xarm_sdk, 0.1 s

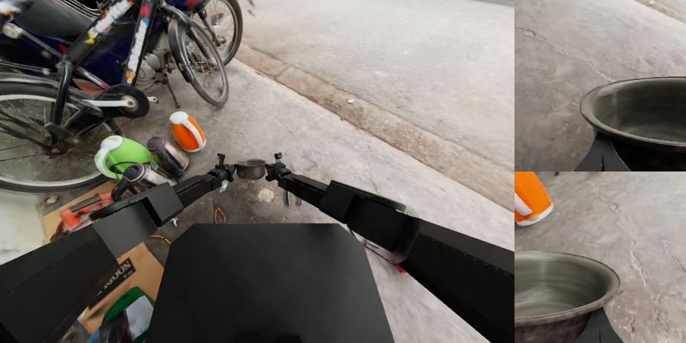R 610 -16 115, 73 54 -42, 47 -84 -27, 0. L 609 143 114, 73 -54 -42, -47 -84 26, 0. Base. Camera 217 24 752, 49 1 -87, 0 -100 -1
right.set_servo_cartesian([609.5, -16.2, 115.3, -147.3, -60.3, 0.0])
right.set_gripper_position(0)
left.set_servo_cartesian([608.6, 143.0, 114.5, 147.6, -60.5, -0.3])
left.set_gripper_position(0)
base.move(0.0, 0.0, 0.0)

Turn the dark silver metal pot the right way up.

right.set_servo_cartesian([615.6, -16.5, 116.1, -146.6, -64.3, -0.4])
left.set_servo_cartesian([610.5, 140.2, 113.9, 146.3, -63.9, -0.1])
